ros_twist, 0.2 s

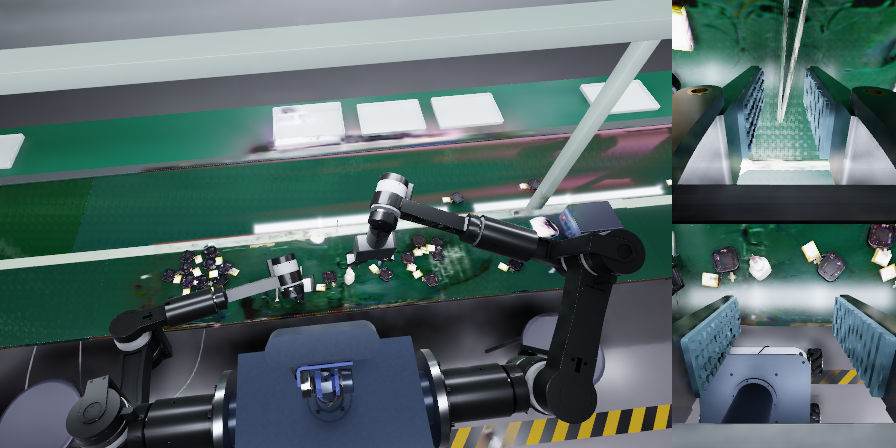R 387 -131 255, 24 1 -97, 1 -100 0, 56. L 465 76 26, 50 1 -86, 0 100 0, 25. Camera -119 -17 1246, 54 -3 -84, -10 -99 -3

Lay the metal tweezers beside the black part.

right_twist: {linear: {x: 0.000, y: 0.000, z: 0.000}, angular: {x: 0.00, y: 0.00, z: 0.00}}
right_gripper: {position: 0.059}
left_twist: {linear: {x: 0.000, y: 0.000, z: 0.056}, angular: {x: 0.00, y: 0.00, z: 0.00}}
left_gripper: {position: 0.039}
